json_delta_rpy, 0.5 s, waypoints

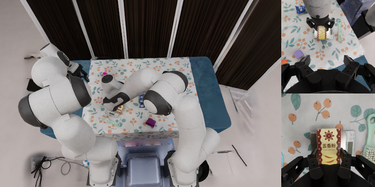R 388 212 47, 0 0 -100, -93 36 0, 52. L 425 393 239, -15 -40 -91, -93 36 0, 85. Camera -185 10 1137, 53 1 -85, 1 -100 0

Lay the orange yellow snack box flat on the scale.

{"right": {"position": {"x": 0.9, "y": 0.2, "z": 0.4}, "grip": 0.82}, "left": {"position": {"x": 0.1, "y": -0.1, "z": 0.0}}}
